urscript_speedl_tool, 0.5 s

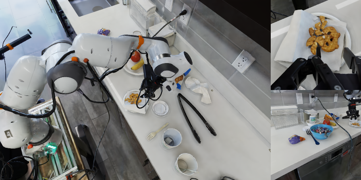R 38 815 460, -57 82 -5, -8 1 100, 46. Camera 880, 0 86 51, 100 0 0

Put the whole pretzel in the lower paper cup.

speedl(in_tool([0.000, 0.000, 0.003, -0.01, 0.00, -0.01]), a=5)
rq_move(121)
